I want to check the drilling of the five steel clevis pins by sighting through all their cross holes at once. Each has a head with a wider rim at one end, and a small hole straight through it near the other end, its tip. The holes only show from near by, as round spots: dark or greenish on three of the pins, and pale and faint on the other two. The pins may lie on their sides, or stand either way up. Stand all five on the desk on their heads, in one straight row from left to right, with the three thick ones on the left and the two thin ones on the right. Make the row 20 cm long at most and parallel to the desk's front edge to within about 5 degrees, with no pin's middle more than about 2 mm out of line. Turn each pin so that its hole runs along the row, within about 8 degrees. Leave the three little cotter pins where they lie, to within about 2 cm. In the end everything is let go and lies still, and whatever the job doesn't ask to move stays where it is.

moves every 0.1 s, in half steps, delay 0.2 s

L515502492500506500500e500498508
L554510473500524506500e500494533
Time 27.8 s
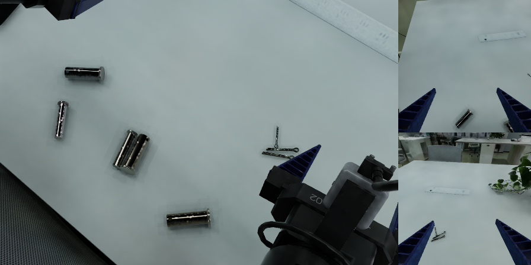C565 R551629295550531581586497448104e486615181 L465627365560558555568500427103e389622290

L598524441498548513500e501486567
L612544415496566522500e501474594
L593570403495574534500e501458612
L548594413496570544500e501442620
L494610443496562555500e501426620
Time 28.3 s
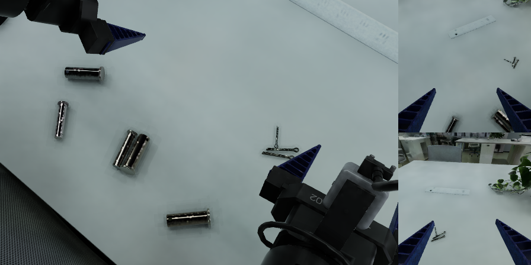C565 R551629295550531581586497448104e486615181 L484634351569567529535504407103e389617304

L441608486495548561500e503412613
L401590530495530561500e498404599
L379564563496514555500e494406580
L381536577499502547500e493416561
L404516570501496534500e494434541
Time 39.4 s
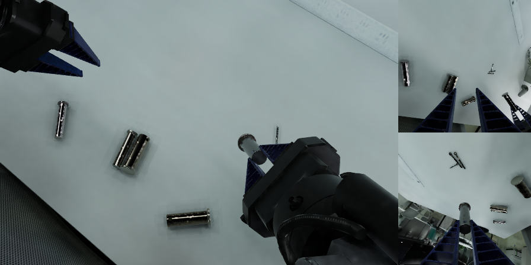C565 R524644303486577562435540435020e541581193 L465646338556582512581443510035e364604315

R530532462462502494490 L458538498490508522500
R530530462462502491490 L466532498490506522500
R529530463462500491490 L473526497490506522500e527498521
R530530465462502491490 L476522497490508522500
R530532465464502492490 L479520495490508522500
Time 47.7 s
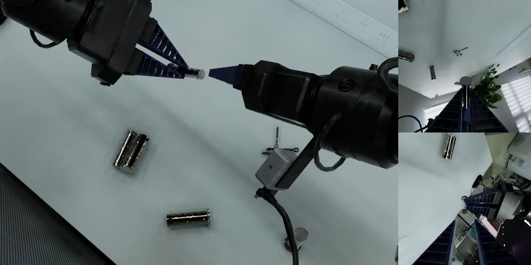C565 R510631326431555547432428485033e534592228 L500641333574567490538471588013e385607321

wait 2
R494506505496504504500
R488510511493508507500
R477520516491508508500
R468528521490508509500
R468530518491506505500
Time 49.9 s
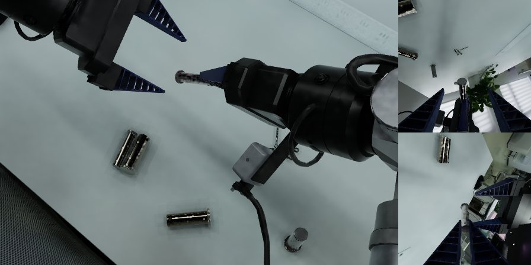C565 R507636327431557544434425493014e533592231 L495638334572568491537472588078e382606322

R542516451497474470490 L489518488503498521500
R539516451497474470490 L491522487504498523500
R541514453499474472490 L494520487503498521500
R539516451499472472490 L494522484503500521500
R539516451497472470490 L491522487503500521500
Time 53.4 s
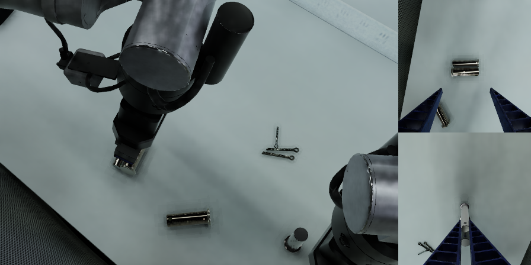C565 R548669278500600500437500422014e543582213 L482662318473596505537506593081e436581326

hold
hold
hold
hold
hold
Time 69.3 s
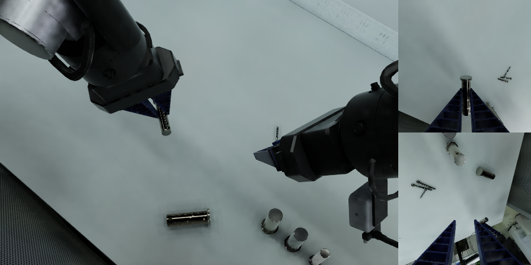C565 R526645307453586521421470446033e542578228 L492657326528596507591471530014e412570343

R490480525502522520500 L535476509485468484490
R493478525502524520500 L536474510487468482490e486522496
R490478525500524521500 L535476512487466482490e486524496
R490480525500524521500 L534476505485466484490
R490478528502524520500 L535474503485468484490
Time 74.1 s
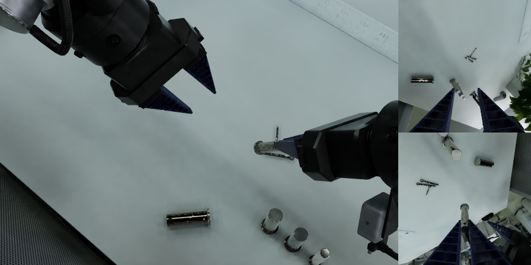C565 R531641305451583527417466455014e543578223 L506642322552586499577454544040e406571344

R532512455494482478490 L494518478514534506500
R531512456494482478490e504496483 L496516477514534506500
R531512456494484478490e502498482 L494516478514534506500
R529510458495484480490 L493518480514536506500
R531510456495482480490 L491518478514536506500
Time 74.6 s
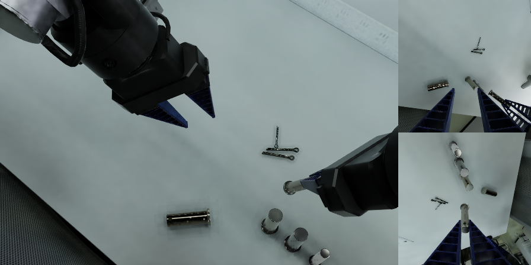C565 R539644294465592516420480444014e545575219 L505645317548588495588453509040e410571344

R531514453494482481490 L493516480514534506500
R531514453493484480490 L494516478514534506500
R532514455494484478490 L493516480515534505500
R531512456494482478490 L491518478515536505500
R529514455494482478490 L493518480515536508500
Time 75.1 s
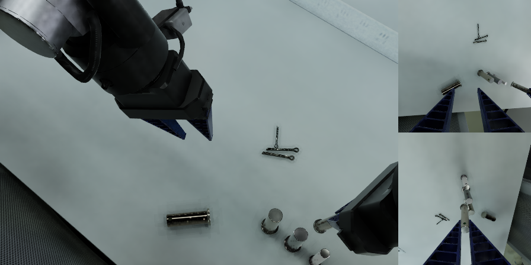C565 R548647283481598507427491433014e546572213 L504649312543590493586457473040e416569342

R528518459494484481490 L493516480515534508500
R525524462495486483490 L493516480515534505500e522504488
R517536474498492489490 L493516480515536505500e520506490
R509546483497494494490 L494516481515536505500
R502546493 L495516483515534505500
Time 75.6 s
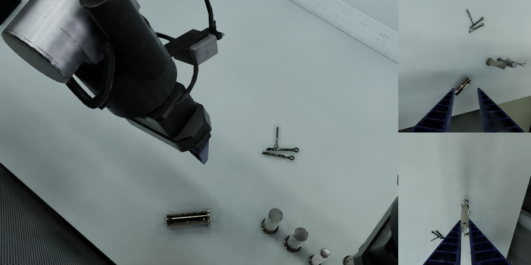C565 R555652273498600501436500423014e547571208 L503652306537593493573467440040e422569340

R500542497 L492518483517534507500
R500536497 L491520478517536507500
R500534497 L493522474518536505500
R500528500e491524502 L493524474515534505500
R500520500e493520501 L493522474512528505500
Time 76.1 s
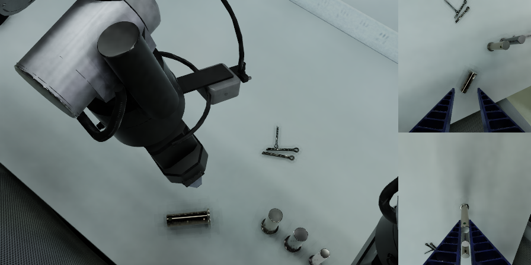C565 R556663271500600500438500422014e546575208 L502656301531595496550480416040e429569337

R500514500 L494518481511522503500
R503512500 L494514484511522503500
R500510500 L493512490511520503500
R500508500 L496510493508518503500
R500508500 L497510494508516503500
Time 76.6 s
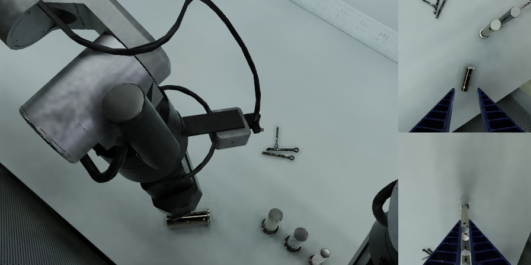C565 R556667271500600500438500422014e544578208 L501660295528596499529490405040e434569333

R500508500 L496510493508516503500
R500510500 L495510491510520502500e510506491
R500508500 L496508496508516503500
R501506499 L495506494506510503500
R501504499 L496504498503506503500
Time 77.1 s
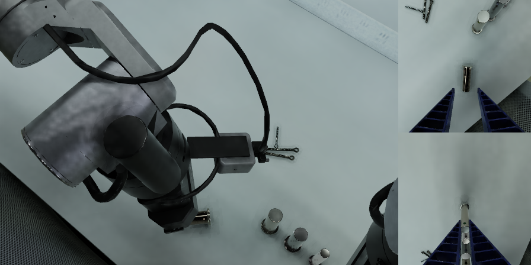C565 R556669271500600500438500422014e544579209 L501662293527596501513498401040e438569330

L494504500
L494502500
L494502500
L494502500
L496502498
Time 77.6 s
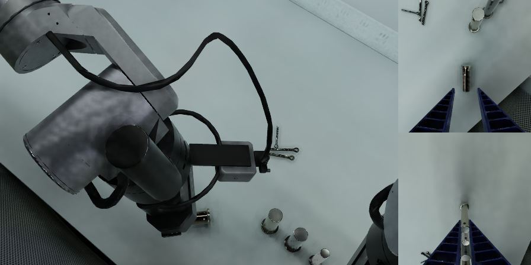C565 R556669271500600500437500422014e544579209 L501663292526596502509500400040e438569329

hold
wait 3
R500502500500506500490 L501514501
R500504500500510500490 L503526500
R499506501500512500490 L506548500
R500506503501514501490 L511564501
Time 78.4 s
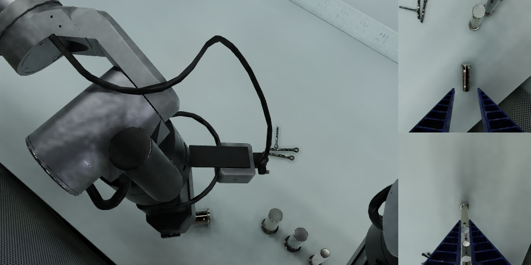C565 R556670271500600500436500423014e544580209 L500664292525597502509500400040e439570329

R500502503501508501490 L507546502
R500500500 L506538503
R499500501500504500490 L511546503
R500500503500504500514 L504540502
R500500503500500500513 L506524503
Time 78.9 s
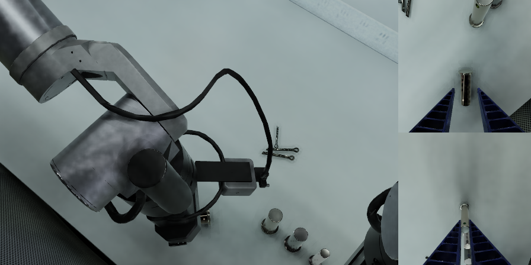C565 R556671271500600500431500428014e544580208 L502675292525597502509499400040e440577325

R501498501500500500510 L504510502501502499469
L503504500501502499469
R500482500500500500513 L504502502501502499482
R500466500500500500513 L503502500501502499490e494510500
R495448507504502502507 L501488501501500499490e493502507
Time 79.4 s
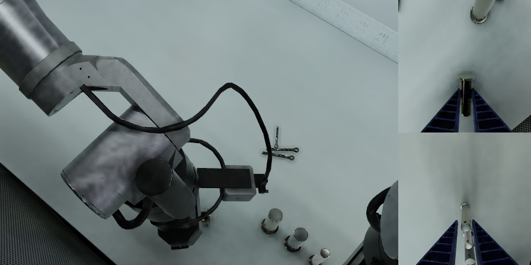C565 R555671271499600500430499429029e544580208 L503681292525597502509500400020e440580323

R485438511507504502500 L500474500499500499490
R474450518511508503500 L506446503499496499490
R460466525515510508500 L503430506497492500490
R453478523517510509500 L501438510491484502490
R453482526518510508500 L496456517488474505490
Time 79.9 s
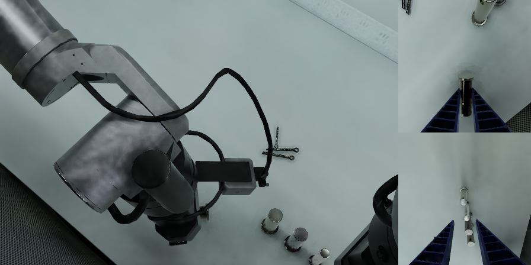C565 R552659274498600505427502431038e545575205 L502676293524597503510500401020e439578325

R451484526518512508500 L495468524487468506490
R452482524517512509500 L493474525487466506490
R453482526517510509500e489518475 L493478528485462508490
R452482527519512510500e487520474 L490480525485462508490
R449482527519512510500 L492480526485464508490
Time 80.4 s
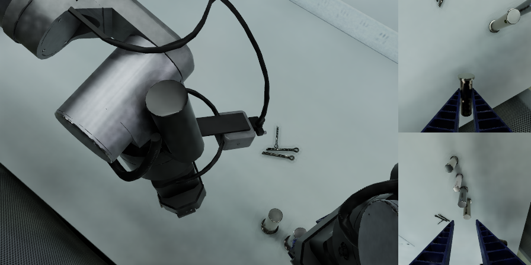C565 R539653282490597523419506441038e544576198 L500665298518598497536491407020e436573330

R452482524517510509500 L490480525485464508490
R453482526517510509500 L493480528487462509490
R452484527519512510500 L492480526487464509490
R449484527519512510500 L492478526485464508490e477508513
R448482526517512509500 L490480528485464508490e474508513
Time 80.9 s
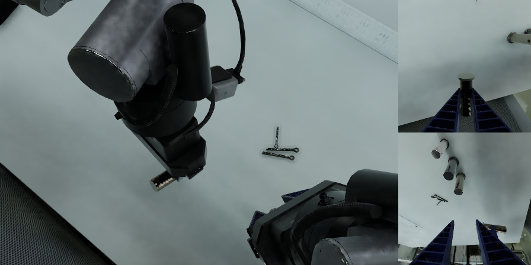C565 R526648289486590540413508452038e541580192 L496660304511599490566485426020e432572334

R446482527518510511500 L490480525485462508490
R448482528518510511500 L492480526485462508490
R451482526517512509500e468544488 L492480526485464508490
R449480527519512510500e462550488 L490480528485464508490
R448482526518512511500 L490480528485464508490
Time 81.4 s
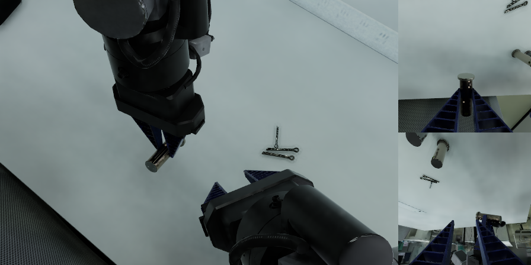C565 R514644297484581556407507463038e536587188 L493655310508598480587483454020e426572337

R448482526518510511500 L490480528487462509490
R448482526518510511500 L490480528487462509490
R449484524517512509500 L492480526487464506490
R467490514510506508500 L495488518493478504490
R471494510508504506500 L496490514493482504490
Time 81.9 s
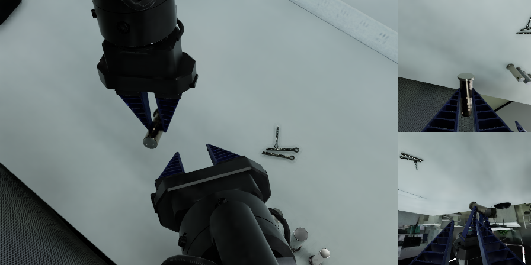C565 R502639304485569571403505475038e526598186 L490650317508595471599488488020e422571339

R474492516510508505500e456534499 L495486512490480504490
R467492514510506508500 L495488518493480504490
R478494509505504506500 L497492511494486503490
R483496508504504504500 L497492508496488501490
R484496506506504503500 L497492508496488501490
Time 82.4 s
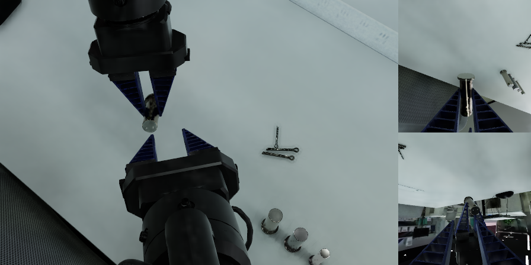C565 R495636308486562577402502480038e517606186 L489648320510594466600491505020e418571341

R484498503 L500492506496490501490
R486498505503502503500 L500494506496492501490
R488496505504502502500 L500494508497492503490
R487498504503502503500 L498496507499492501490
R490498504503502503500 L501494504497494500490
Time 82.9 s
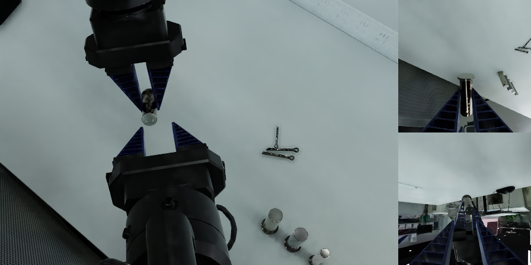C565 R492635310487559580401500483038e512609186 L488646322511592463599494515020e417571342

R491498502 L501494504497494500490
R493500501 L501496504
R494502500e487504498
R499502499
hold
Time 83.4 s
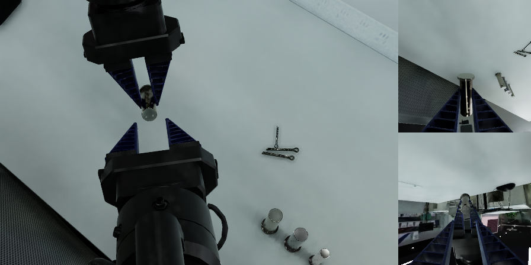C565 R490634311487557581401500484038e510611186 L487646323511592463598495519020e416570342

hold
hold
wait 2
R498508510501500499500
R496514520503498497500
R493522534
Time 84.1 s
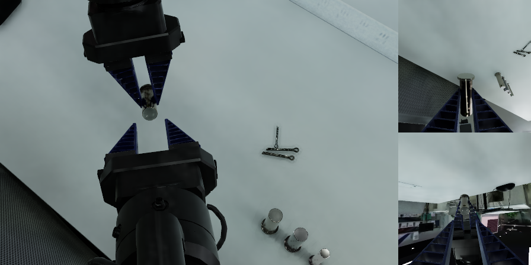C565 R490635311487557581401500485038e509611187 L488645323512592463598495519020e416570342

R493528544503498497500
R492524539
R493520531
R495510518
R498502510
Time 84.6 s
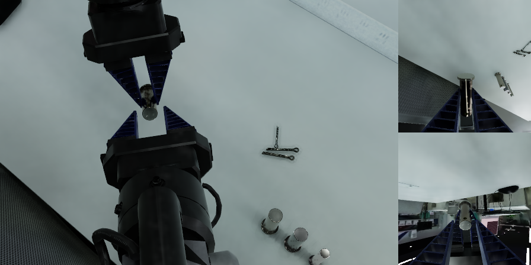C565 R488641319487556582401502483038e507614193 L488645323512592463598495519020e416570342

R500498506500498500471
R498498504500498500471
R499500501501500499484e494502500
R499502501501500499490
R500502500500500500490 L500500500500500500522
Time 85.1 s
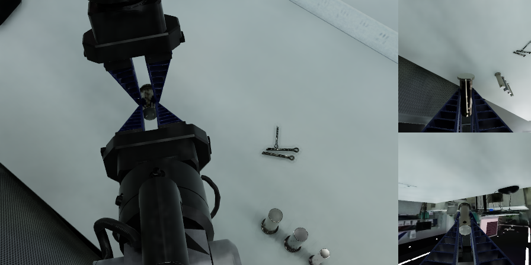C565 R488641321487556582402502483020e507615195 L488645323512592463598495519020e416570342

R500500500500500500490 L500500500500500500522
R502490490 L498486504500500500516
R505482479500498500490 L497472511
R517486466492494497490 L496460520
R526490460486490491490 L493456522
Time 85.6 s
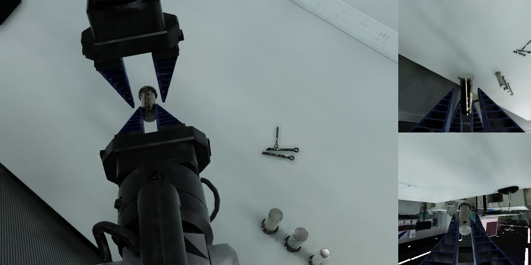C565 R488641319486556582402502482020e508614194 L487644323512592462598495519040e415570342

R536502471481484485490 L492466518
R541514479475480485490 L494478514
R548520484474480483490e562464541 L492486510
R548522484473480482490e550468544 L495486510
R546522485473480482490 L492488510
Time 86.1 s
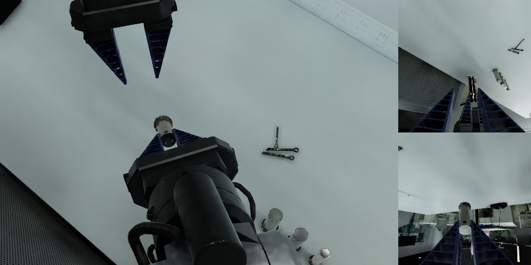C565 R494642311482570570405505470020e522606194 L486636327512592462598495520041e414566344

R546522485473478482490 L492486510
R543526482472478484490 L492486510
R545526484474480483490 L495486510
R545526484473480482490 L495488510
R543524482471478483490 L494488511
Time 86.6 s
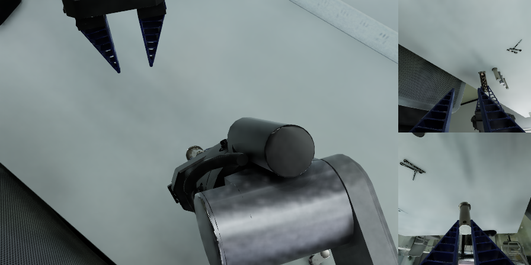C565 R506650305483589543415509448020e534596208 L484632330512592462598495520041e412564345

R543524482471478483490 L492486510
R541526482471480483490 L492486510
R539526484472480484490 L492486510
R539526484474480486490 L494488511
R522516491485490492490 L498492507
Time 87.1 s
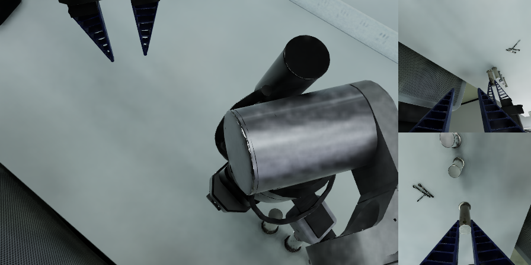C565 R518657299493599515429506430020e537589222 L482629332512592462598495520041e411562345

R512518495490494495490 L497492506
R512526492489492494490 L494490508
R510522493490494495490 L495492507
R504520499 L497492506
R501520501 L495492507
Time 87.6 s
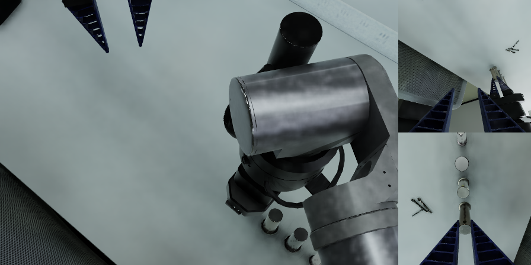C565 R523662297500600501436501423020e536588229 L481627333512592462598495519041e410561345

R497518500 L495492507
R496514498 L497496506
R497514500 L497494506
R497514500 L497492506
R499514499 L498492507
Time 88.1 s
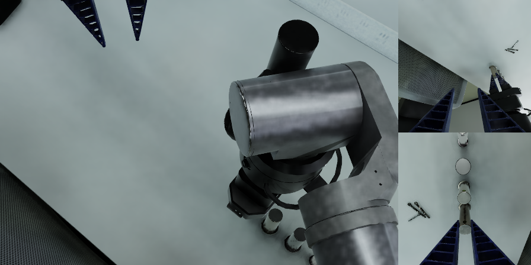C565 R524666297500600500437500422020e535589230 L480625334512592462598495519041e409560346

R497510500 L498496504
R497508500 L497496506
R497508500 L496496504
R497506500 L498496504
R497504500 L500498500
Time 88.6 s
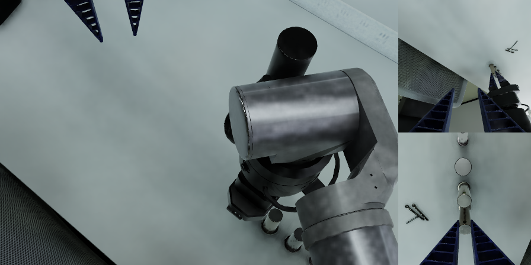C565 R524668297500600500437500422020e535590230 L479624335512592462598495520041e409559346

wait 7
R499502501499502499490
R499506501
R500506500499504499490
R501506501499508499490
R499504501
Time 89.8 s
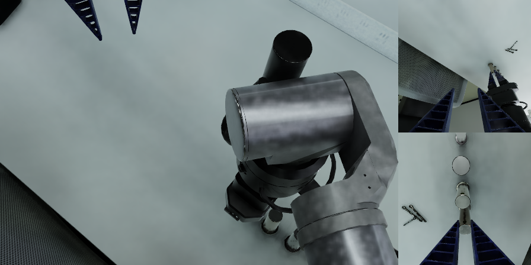C565 R523670297500600500437500423020e534590231 L479623335512592462598495519041e409559346

hold
R501500499500500500514
R501500499500500500514
R500500500500500500510
hold
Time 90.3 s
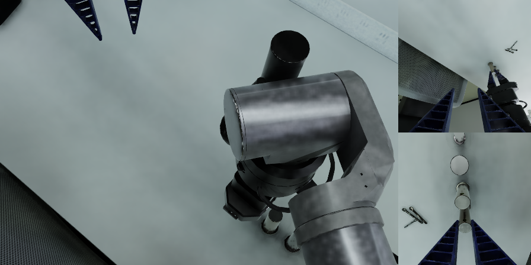C565 R523671297501600499434500425027e534591231 L479623335512592462598495519041e409559346

R501484499
R501468499
R507434499501500499528
R510408496501500499528
R516414497501500499515
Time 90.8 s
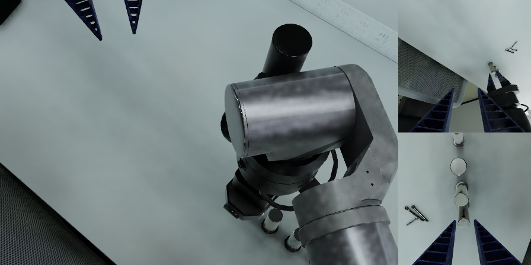C565 R524666296501600499434499425039e535589231 L479623335512592462598495519041e409559346

R516432494
R512462495
R506482500e516470497
R500494500e513476499
R503496500
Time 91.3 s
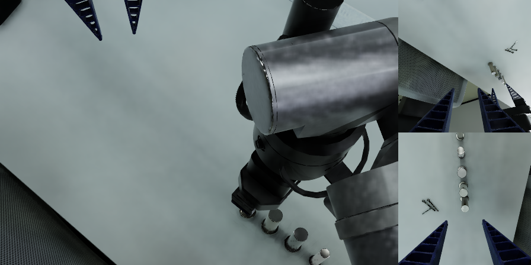C565 R526650295501600499434500425059e539582229 L479623335512592462598495519041e409559346

hold
hold
hold
hold
hold
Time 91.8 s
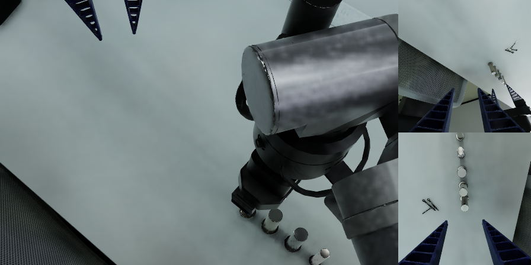C565 R526650295501600499434500425059e541580229 L479623335512592462598495519041e409559346

hold
hold
hold
hold
hold
